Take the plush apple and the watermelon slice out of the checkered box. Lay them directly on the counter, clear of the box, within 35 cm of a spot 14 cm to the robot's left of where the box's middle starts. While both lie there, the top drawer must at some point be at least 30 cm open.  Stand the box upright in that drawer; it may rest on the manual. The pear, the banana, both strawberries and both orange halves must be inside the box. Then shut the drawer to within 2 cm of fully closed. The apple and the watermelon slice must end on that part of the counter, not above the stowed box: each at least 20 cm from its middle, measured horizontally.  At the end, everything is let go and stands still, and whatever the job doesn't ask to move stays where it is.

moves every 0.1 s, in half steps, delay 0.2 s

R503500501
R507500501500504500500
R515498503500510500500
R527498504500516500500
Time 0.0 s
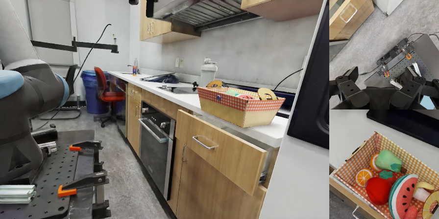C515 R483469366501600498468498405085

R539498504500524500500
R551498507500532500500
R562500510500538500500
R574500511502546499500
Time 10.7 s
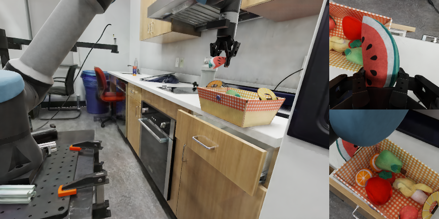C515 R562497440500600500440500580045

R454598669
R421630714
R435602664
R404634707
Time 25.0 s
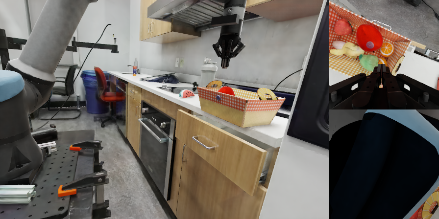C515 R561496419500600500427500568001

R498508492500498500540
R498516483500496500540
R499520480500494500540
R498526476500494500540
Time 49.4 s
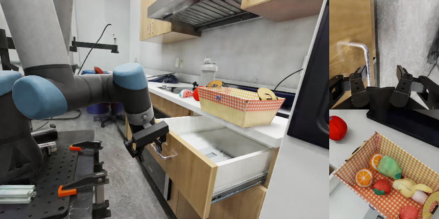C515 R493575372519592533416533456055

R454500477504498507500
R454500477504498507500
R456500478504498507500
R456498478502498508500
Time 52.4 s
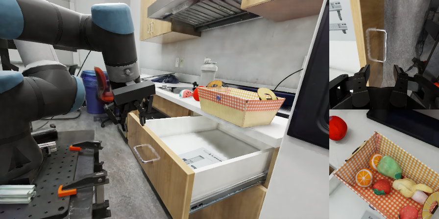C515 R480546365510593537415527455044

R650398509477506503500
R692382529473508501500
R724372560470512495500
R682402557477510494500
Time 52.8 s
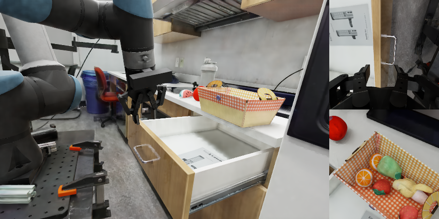C515 R491538364509595531414523455044

R692406588477512492500
R695412616480512488500
R700416645481514485500
R655436621484510488500
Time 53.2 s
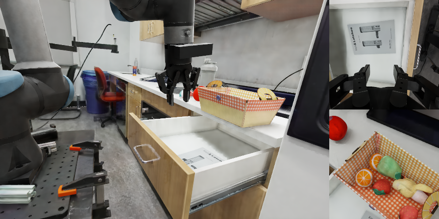C515 R515524371512597520412519456044

R640446631488510486500
R616458624491510487500
R590468606494508489500
R563480575496506493500
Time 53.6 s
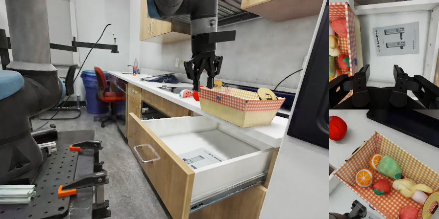C515 R536515387518598512411522459044

R539490547498504496500
R520498525
R511502512
R505504504
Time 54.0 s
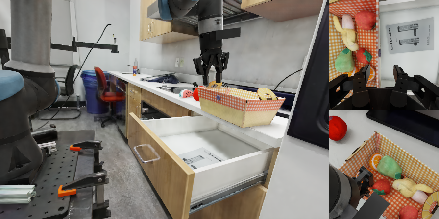C515 R544511397522597510411524461044

R503504501
R500504500
R500504500
hold
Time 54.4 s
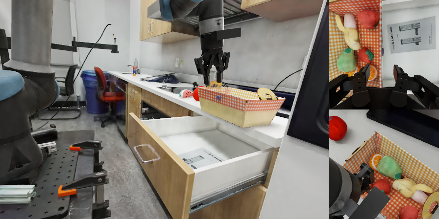C515 R545511398522597510411524461044

hold
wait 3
R503512501500500500493
R505524502500500500493
R504526503500500500493
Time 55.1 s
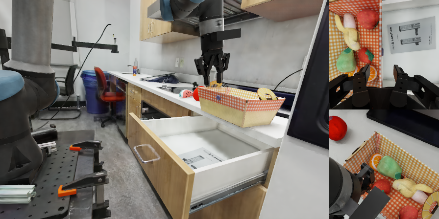C515 R546512398522597510411524461044

R506534503500500500490
R506538503500500500494
R506544503
R507548505
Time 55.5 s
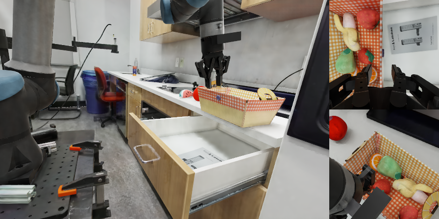C515 R546514398522597510411524461037

R507550505
R507550505
R506546503
R506542503
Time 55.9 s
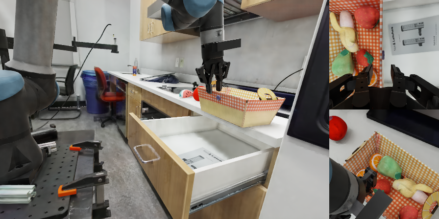C515 R548519399523597510411525461034

R504534503
R501528502
R500520500498500501466
R498514501498500501466
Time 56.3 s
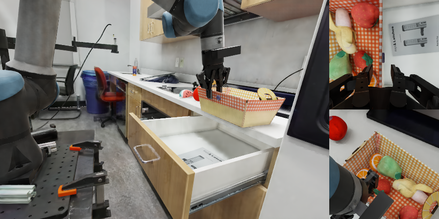C515 R549524400523597510411525461034

R498510501498500501466
R498506501
R497506499501500502475
R497504499501500502488
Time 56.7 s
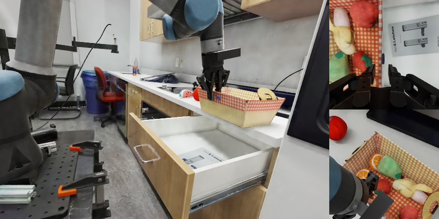C515 R549525400523597509411524461018

R497504499501500502493
R497504499501500502493
R497504499500500500493
hold
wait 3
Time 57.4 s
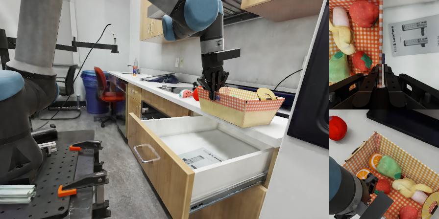C515 R549526400522597510411524461007

R497490499503500496493
R496478497503500494493
R481462490504500491493
R468448483504500491493
R443434469502498492493
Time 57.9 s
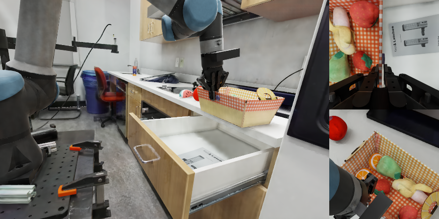C515 R548525400523597510411525461007

R424424459502498495493
R407418450503496496493
R397414444
R392412442501496497493
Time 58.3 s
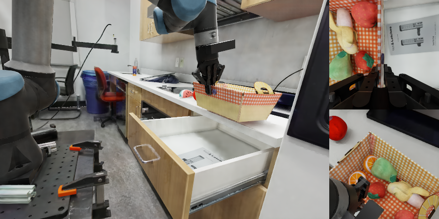C515 R542519397526596511412528461007

R389412441501496497493
R390416443
R394420445499496498493
R409430453
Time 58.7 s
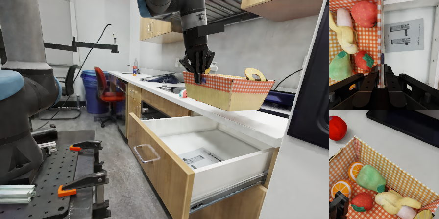C515 R530509390526596512413529460007

R422438460499496498493
R446456472
R465470480
R482480487
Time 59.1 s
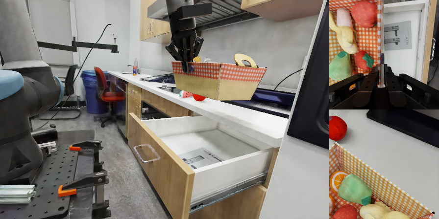C515 R518501385526596512414528458007

R492488493
R495490496
R498492496
R499494498
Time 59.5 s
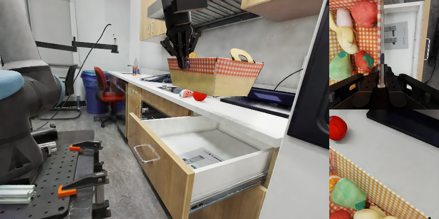C515 R515499383526596512414528457007

R499496498
R500498500
hold
hold
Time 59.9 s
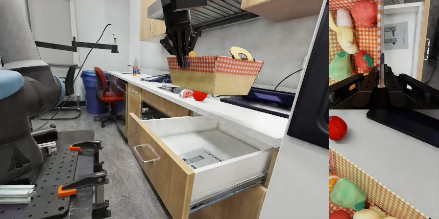C515 R515498383526596513414529457007

R504510500
R512538501
R521580500
R528630501
R525674500501498502493
R518708500
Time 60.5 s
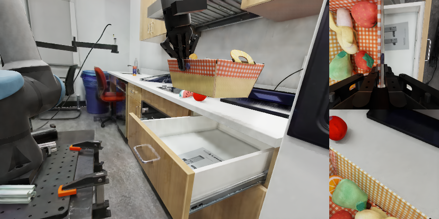C515 R516502383527596513414529457007

R502728499
R481732499500496500493
R462720497
R451696497
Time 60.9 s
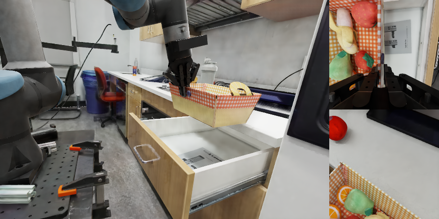C515 R519525383526596513415529457007

R446662497
R453618498
R467576497
R478544498
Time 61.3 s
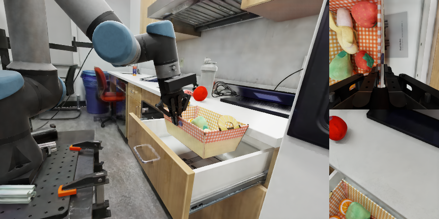C515 R514549382526596513415530456007

R490524498
R496514500
R497508499
R498506501
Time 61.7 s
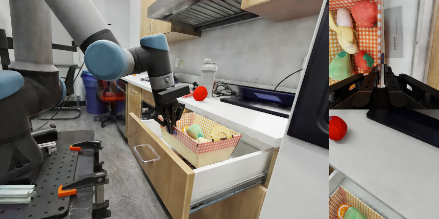C515 R511555382527596513415530456007

R500504500
hold
hold
hold
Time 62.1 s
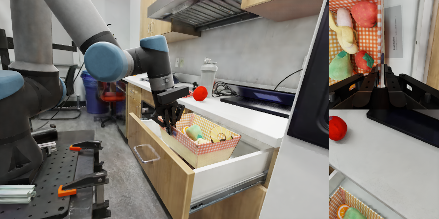C515 R510556382526596513415529456007

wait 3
R500508500
R500518500
R500526500
R500534500
R498534501
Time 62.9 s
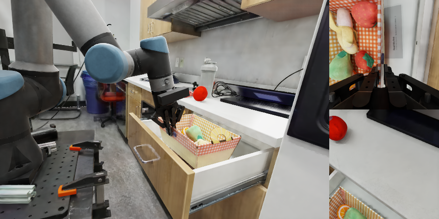C515 R511557382526596513415529456007

R498532501
R498524501
R497520499
R497514499501498502518
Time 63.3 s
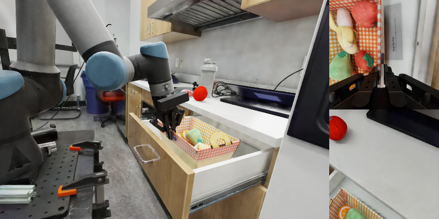C515 R511561382526596513415529456007

R497508499501498502518
R497506499501500502518
R497504499500500500518
R497502499500500500513
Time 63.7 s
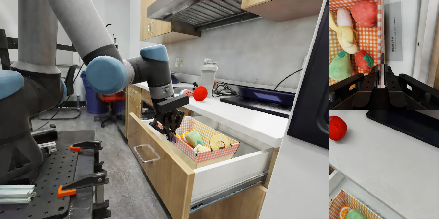C515 R511562382526596514415529455010

R498502501
hold
hold
hold
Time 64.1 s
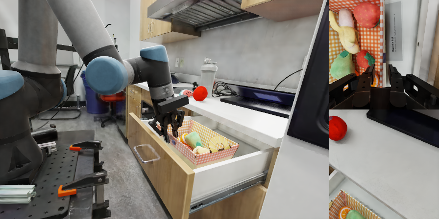C515 R511563382526596514415529455025

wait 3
R495484498500500500506
R491470496500500500506
R482440492500500500518
R477414487500500500518
R467406481500500500528
R458404477501500497526
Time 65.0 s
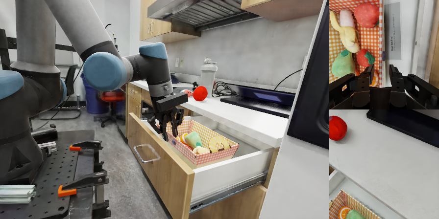C515 R509560382526596514415529455030

R451412472503500496534
R442424467502500495529
R436436466503500494534
R436444466503500494528
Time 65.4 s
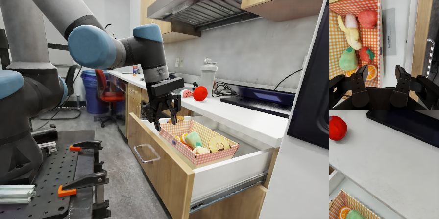C515 R505549379526596514416530455054

R452470474503500494519
R467496481503500494513
R481518490502500495506
R491532496
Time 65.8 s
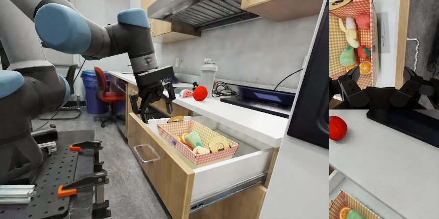C515 R498542375528595515416532456082

R496540497502500495500
R499544498503500494500
R502546499503500494500
R502546499504500495500
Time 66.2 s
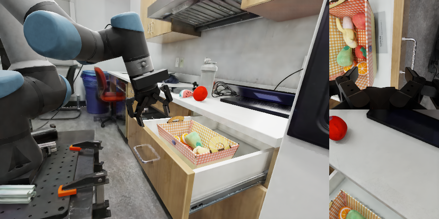C515 R496546375530594516417534456085

R505542502
R509540504
R514530506
R517520507
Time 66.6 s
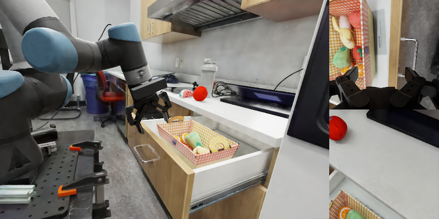C515 R496551375532593517418536456085

R518510508
R519504510
R521500509
R522498511
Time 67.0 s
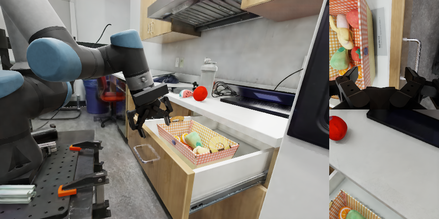C515 R498554375532593517418536457085

R530496514501500493500
R536492517503500489500
R543490520506500486500
R546490523508500485500
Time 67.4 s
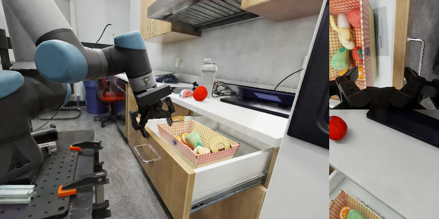C515 R500555377532593518418537457085

R549488524508500482500
R550488526508500482500
R546488523508500485500
R546488523508500485500
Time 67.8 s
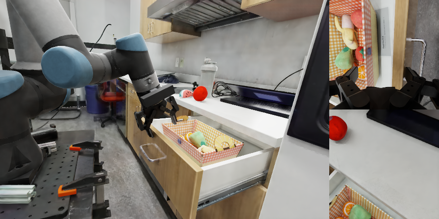C515 R504554379538590520420543458085

R546490523508500485500
R549490524508500485500
R550490526508498485500
R550490526508498485500
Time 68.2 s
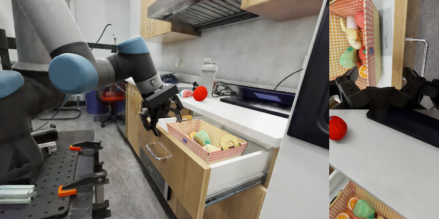C515 R509554382543587522422549460085

R550488526508498485500
R546490523508500485500
R546490523508500485500
R547490525508500485500
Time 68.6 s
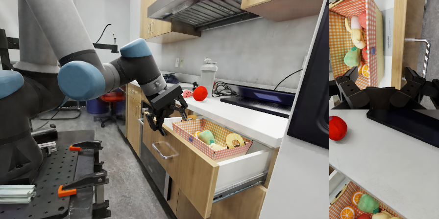C515 R515553384548584525426554461085

R547490525508500485500
R550490526508500485500
R550490526508500485500
R550490526508498485500
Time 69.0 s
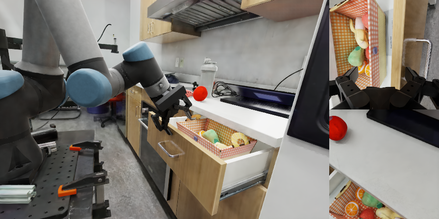C515 R520552387553580528429560463085

R544490524507498487500
R544490524507498487500
R544490524507500487500
R547490525507500487500
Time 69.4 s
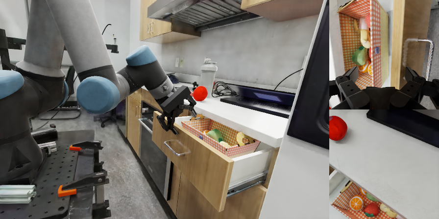C515 R525552390557576530432565465085

R550490526508500485500
R550490526508500485500
R550490526508498485500
R544490524506498486500
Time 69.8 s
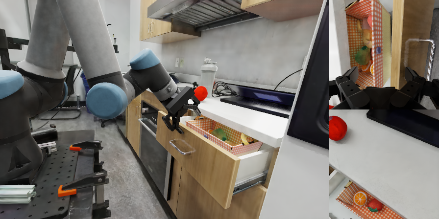C515 R530551392561573532435569467085

R544490524506498486500
R544490524506500486500
R546490523508500485500
R547490525508500485500
